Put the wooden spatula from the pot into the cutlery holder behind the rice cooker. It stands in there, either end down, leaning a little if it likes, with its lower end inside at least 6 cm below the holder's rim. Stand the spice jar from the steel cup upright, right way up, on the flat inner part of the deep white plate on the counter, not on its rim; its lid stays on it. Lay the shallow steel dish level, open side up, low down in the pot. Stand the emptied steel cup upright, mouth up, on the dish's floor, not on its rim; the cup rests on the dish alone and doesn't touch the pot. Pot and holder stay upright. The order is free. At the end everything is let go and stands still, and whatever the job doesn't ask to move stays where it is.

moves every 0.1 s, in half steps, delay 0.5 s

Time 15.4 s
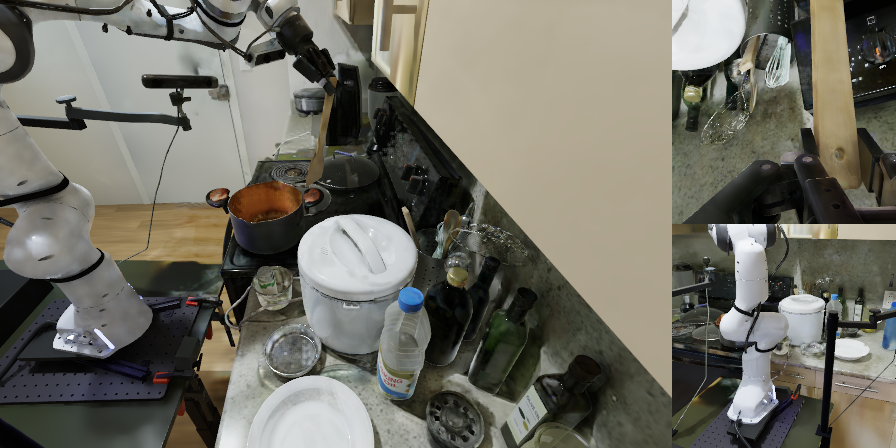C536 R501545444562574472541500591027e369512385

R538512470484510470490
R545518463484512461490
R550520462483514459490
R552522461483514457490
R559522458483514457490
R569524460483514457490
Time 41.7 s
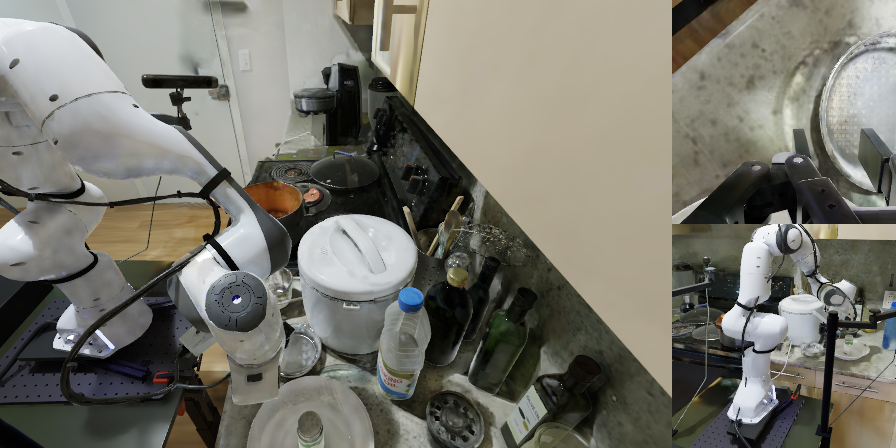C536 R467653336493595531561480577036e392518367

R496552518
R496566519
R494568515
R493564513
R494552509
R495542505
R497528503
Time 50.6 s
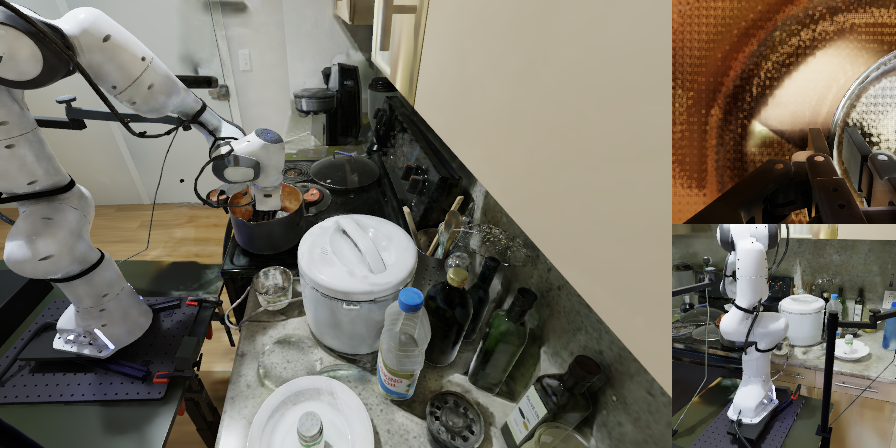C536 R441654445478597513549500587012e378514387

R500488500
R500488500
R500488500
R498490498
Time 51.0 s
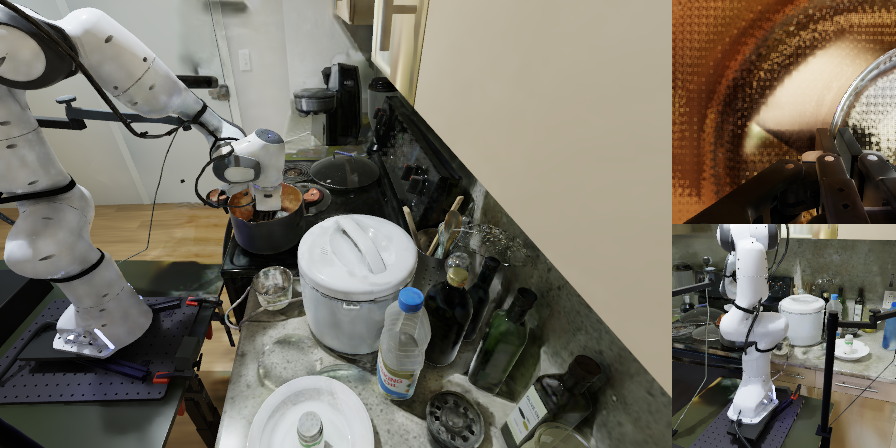C536 R442654445479597513549499587007e379514388

R497490497
R497492497
R497492497
R495494497
R497498497
R497500495
R499502496
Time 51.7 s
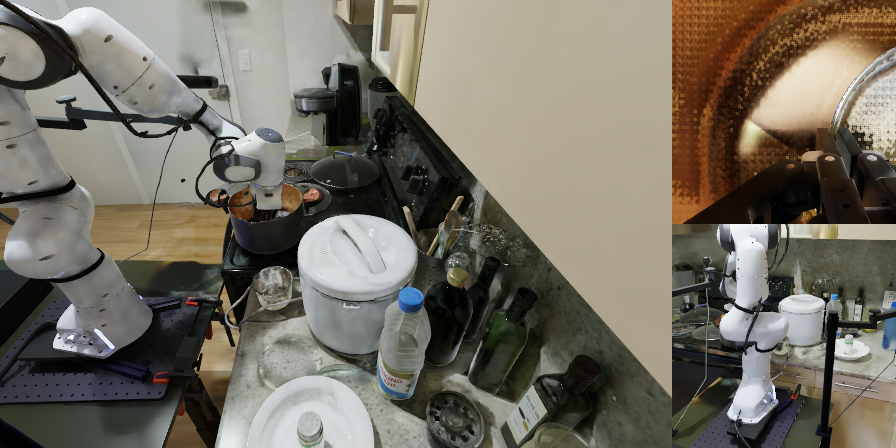C536 R442653446479597513549499587006e378514387

R499504496
R499504496
R499504496
R499504496
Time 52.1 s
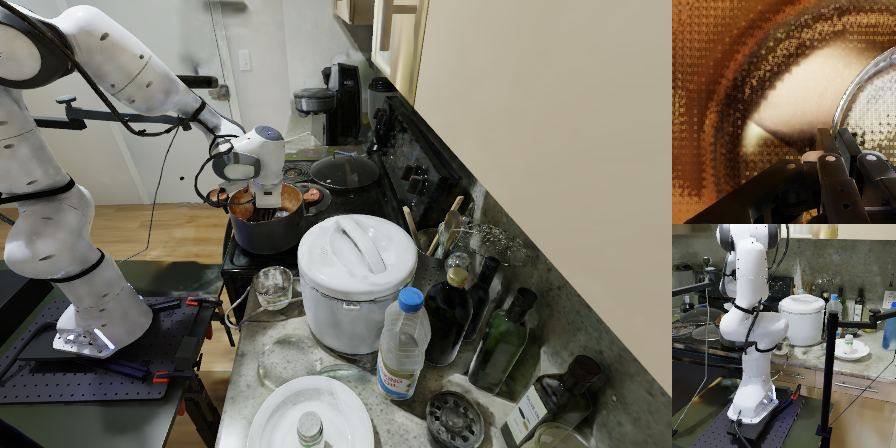C536 R442652446479597513549499587006e378514387

R499504496
R499504496
R498504498
R498504498
R498504498
R498504498
R498504498
R498502498
R498502498
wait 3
R498502498498500500512
R498500498498500500512
R500500498498500500511
R507494504
R513460507
R515430506
R516386500
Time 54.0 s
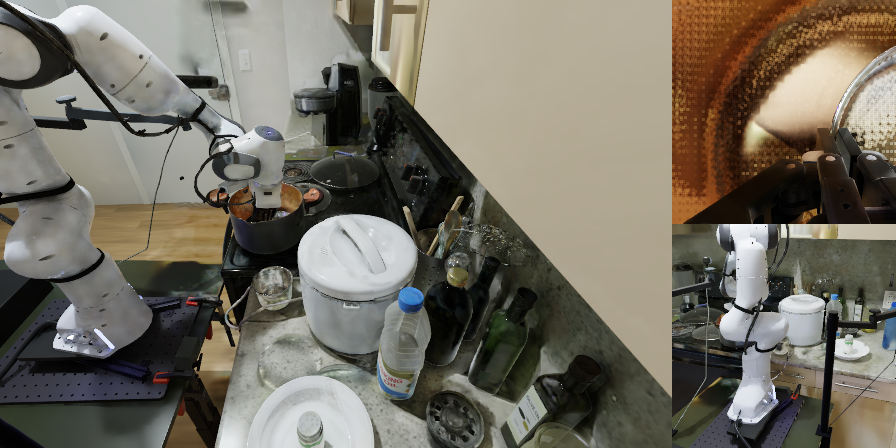C536 R441653445478597513550500587017e377514387

R518354492
R524336475
R526334457
R531352429503502495500
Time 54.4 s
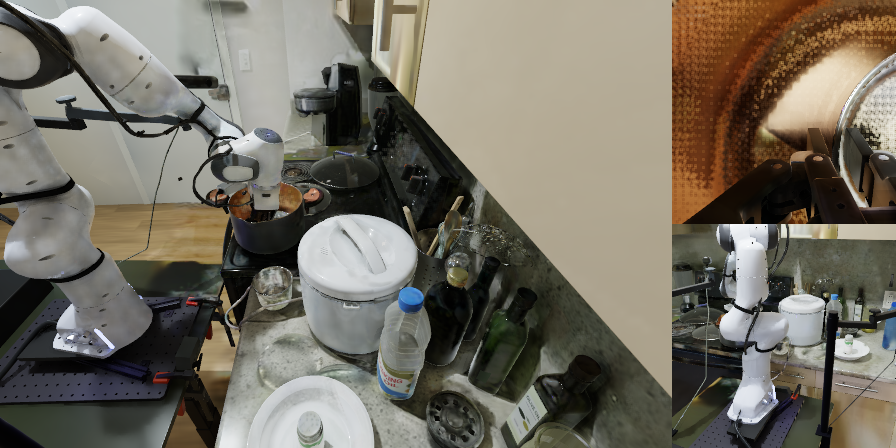C536 R440652444477597512550501587017e376514386

R533372409503502495500
R531412400505500495500
R527444400505498497500
R524466403505496497500
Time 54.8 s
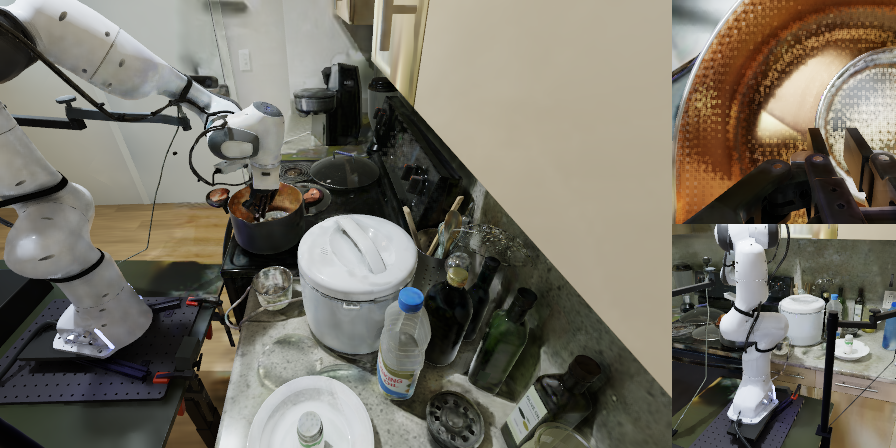C536 R442631442477597512550501587017e366512381

R518482432503494497500
R513496433503494497518
R512506429503494497518
R511512414503494495517
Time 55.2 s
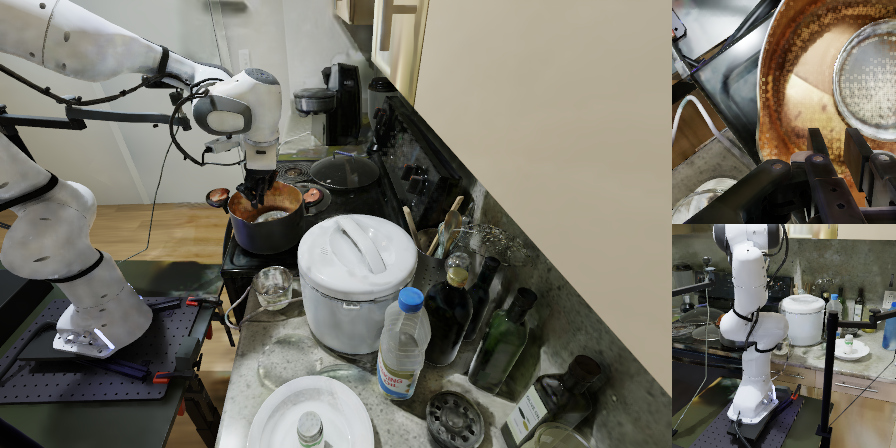C536 R447615429480597515553498585017e356511375

R510508430503494495505
R512514429504494493500
R514522429504494493500
R516530420504496491500
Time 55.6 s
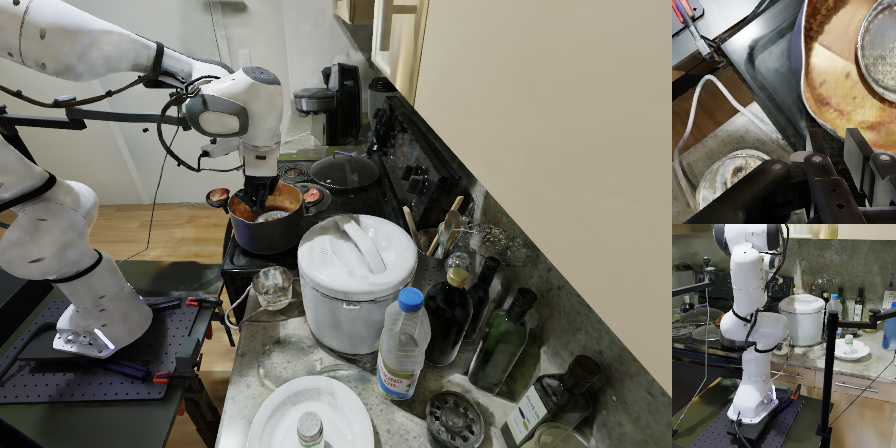C536 R449614419480597516554497584024e354511373

R516524438504496493500
R516532438504496493500
R519540437504494491500
R523550427502494490500
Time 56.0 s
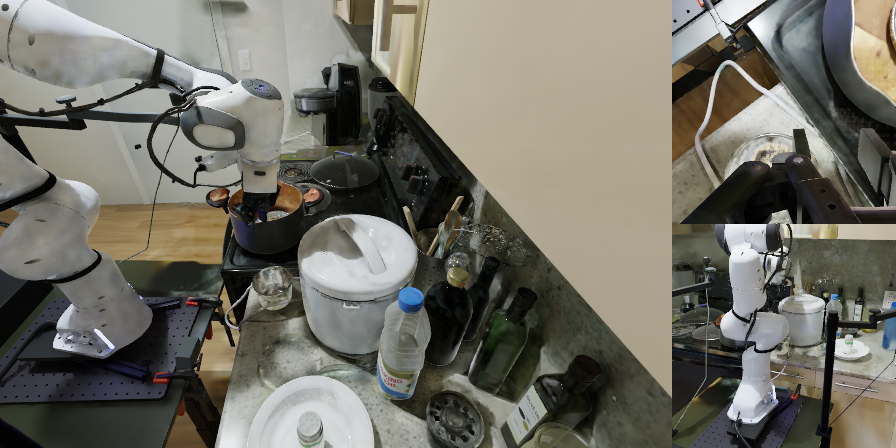C536 R450617408479596517554497584035e354511372

R520542441502494492500
R521548443501496494500
R522550448501496494500
R524552448501496494500
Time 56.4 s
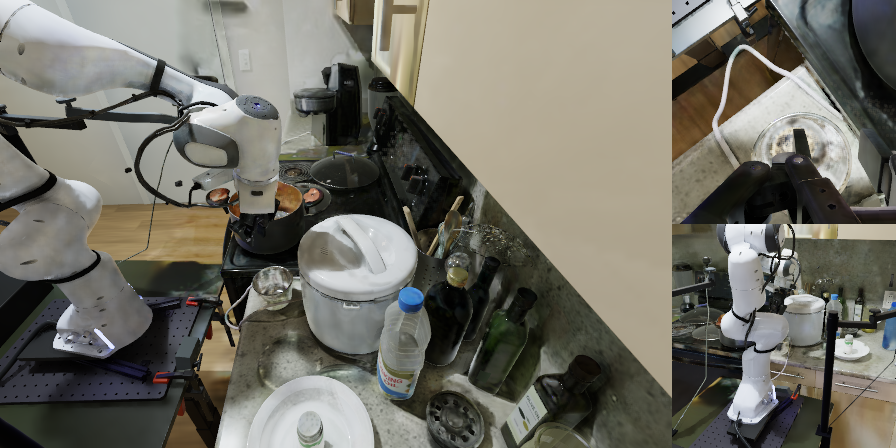C536 R451622397480596519555495583035e354511371

R521550452501494494500
R520542459501494496500
R519536470501494496500
R518530477501494496500
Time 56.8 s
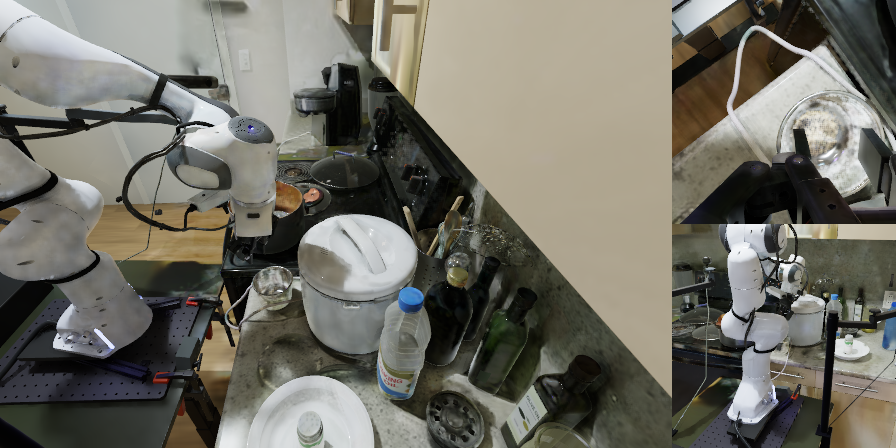C536 R452629389482596521555492583035e356511371

R519528482501496494500
R516526483501496494500
R516524485501496494500
R516522485501496494500
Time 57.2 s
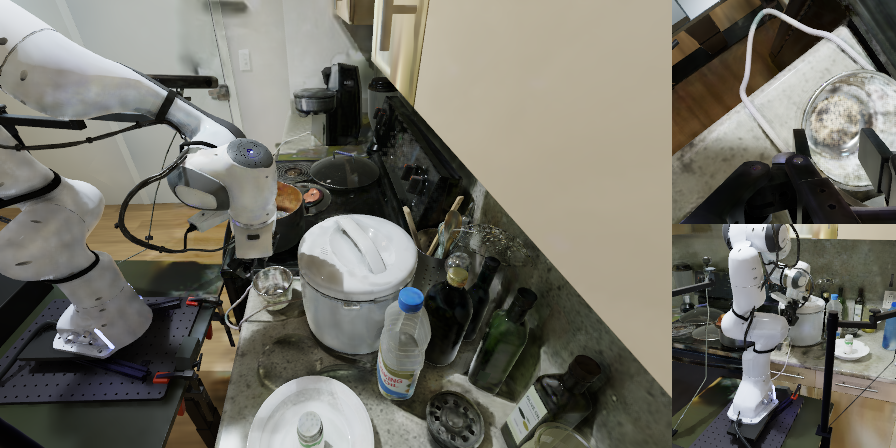C536 R452635383482596521555492583035e360511371

R515522487503496495500
R517518489503496495500
R516514491503496495500
R518510494503496495500
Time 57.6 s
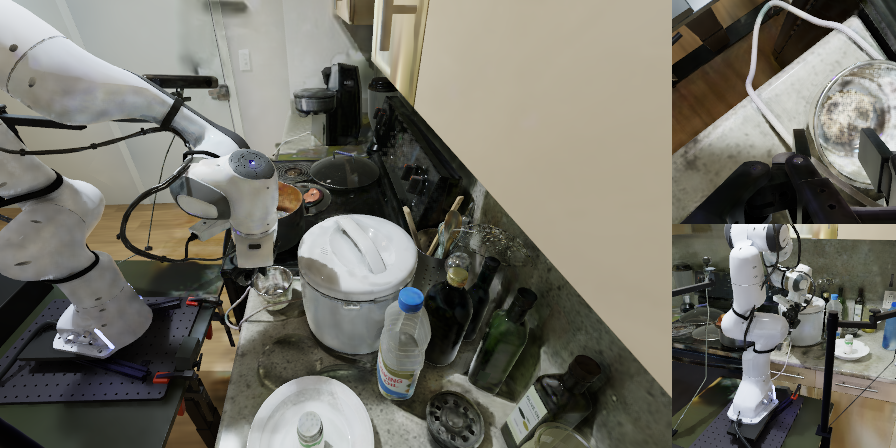C536 R453638381482596521555492583035e362511371

R517508496503496495500
R517506498503496495500
R517506498503496495500
R515504499
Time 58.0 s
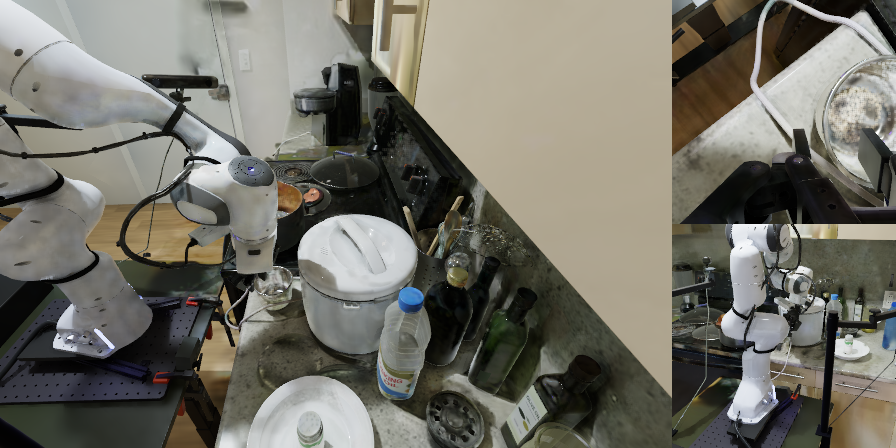C536 R453640380482596521555492583035e364511371

R510504500
R508500502
R505498503
R505496503
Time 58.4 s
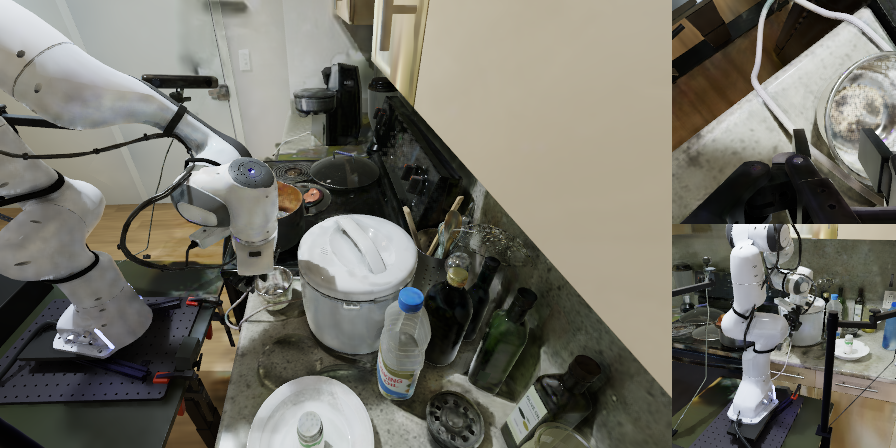C536 R453641379483596521554492584035e364511371

R503496503
R503496503
hold
hold
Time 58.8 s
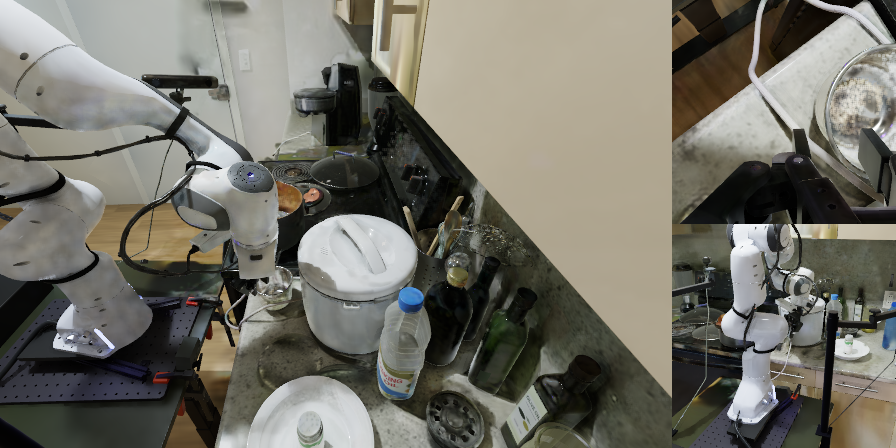C536 R454642379484596522554490584035e365511371

hold
hold
hold
R495520505
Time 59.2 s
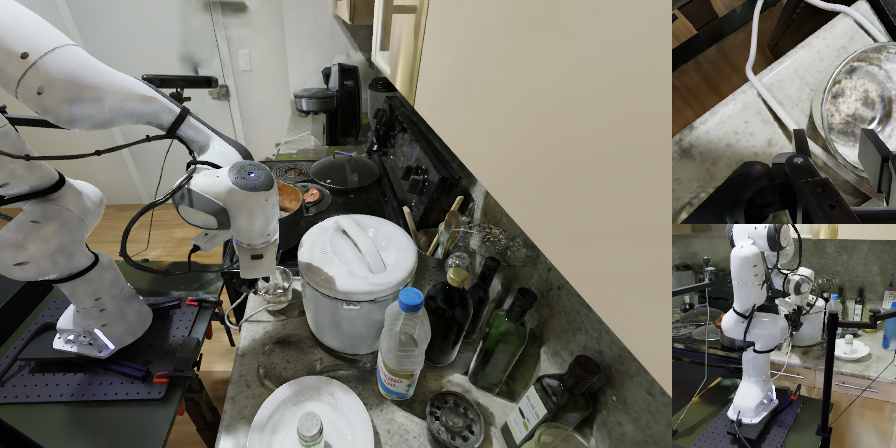C536 R455641379485596522553490584035e366511371

R491538510
R489554512
R487564513
R485564513
R487558513
R489544512
R490534510
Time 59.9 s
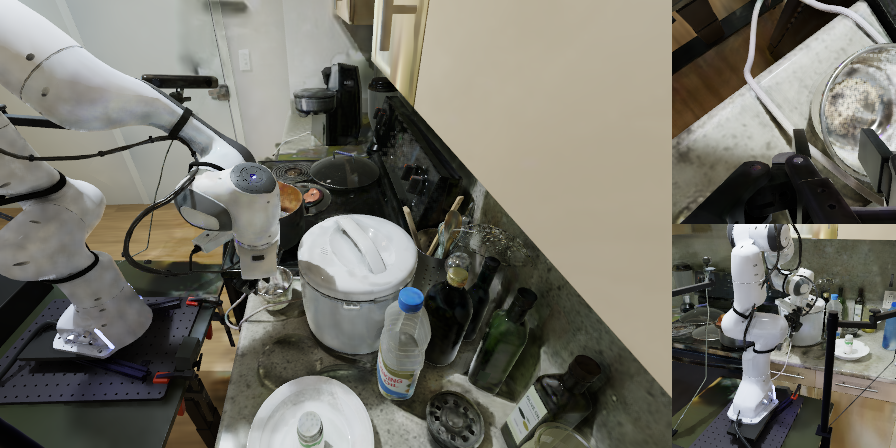C536 R455644380484596522554490583035e368512372

R491522510
R492514508
R494508509
R494504509
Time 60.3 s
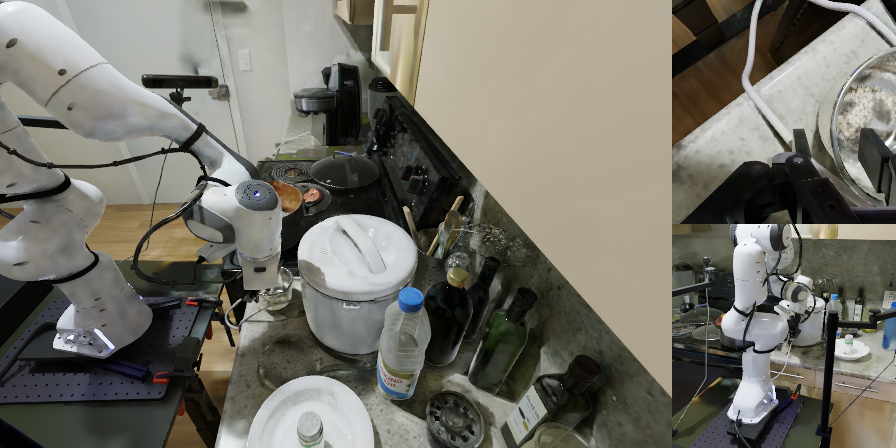C536 R453653381483596522554491583035e373512373

R494504509
R494504509
R494504509
R492502506
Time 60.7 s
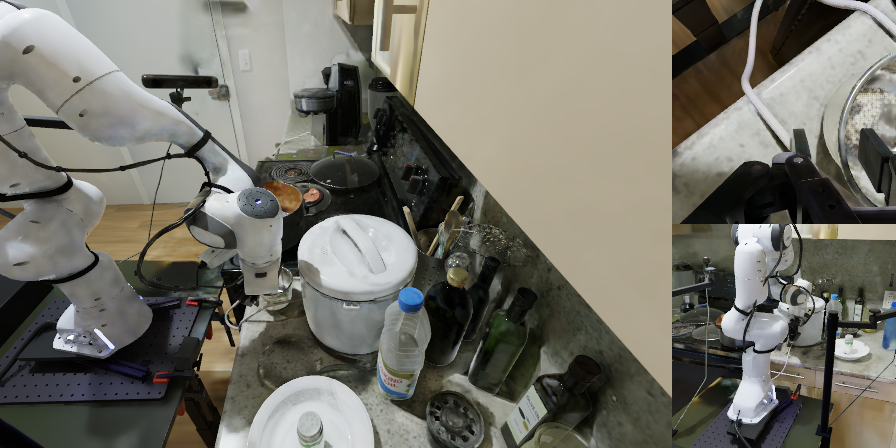C536 R453655381483596522555491583035e376513373

R493500505
R494496499
R497496497500500498464
R498494498500500498464
R498494500500500498466
